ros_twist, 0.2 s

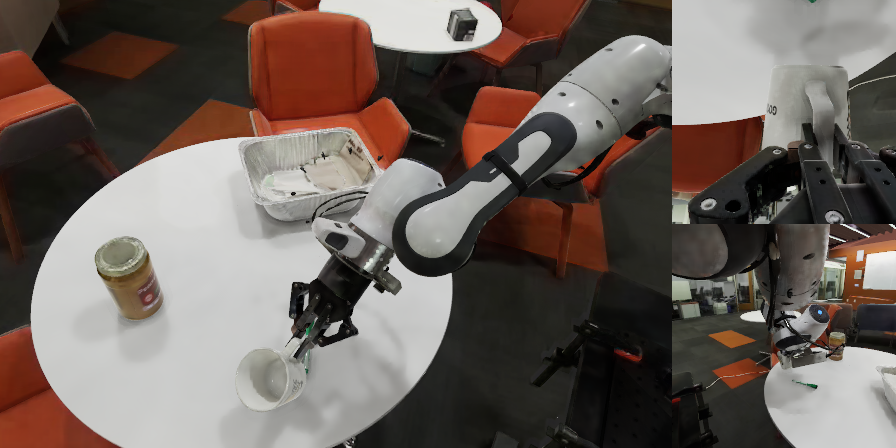R 602 171 132, 17 69 -70, -97 23 -1, 16. Camera 412 458 769, 31 -63 -71, -86 -51 7

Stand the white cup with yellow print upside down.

twist: {linear: {x: -0.002, y: -0.001, z: 0.003}, angular: {x: -0.01, y: 0.00, z: -0.01}}
gripper: {position: 0.000}
